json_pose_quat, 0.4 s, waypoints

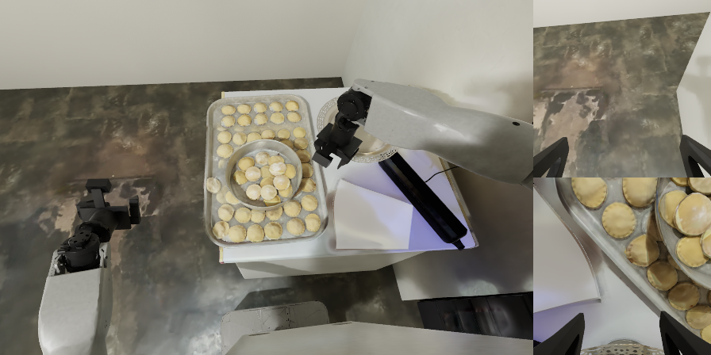R 532 -180 166, -14 8 -99, 70 71 -4, 58. L 477 414 145, 80 7 -60, -2 -99 -13, 89. Base. Head -6 63. Camera 166 52 814, 45 -6 -89, -11 -99 1
{"right": {"position": [0.532, -0.180, 0.166], "rotation": [0.078, -0.379, -0.922, -0.013], "gripper": 0.058}, "left": {"position": [0.477, 0.414, 0.145], "rotation": [0.055, -0.893, 0.037, -0.445], "gripper": 0.089}, "base": [0.000, 0.000, 0.000], "head": [-0.097, 1.106]}

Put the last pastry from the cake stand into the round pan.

{"right": {"position": [0.533, -0.182, 0.167], "rotation": [0.078, -0.380, -0.922, -0.012]}, "left": {"rotation": [0.055, -0.893, 0.037, -0.446]}, "head": [-0.097, 1.107]}
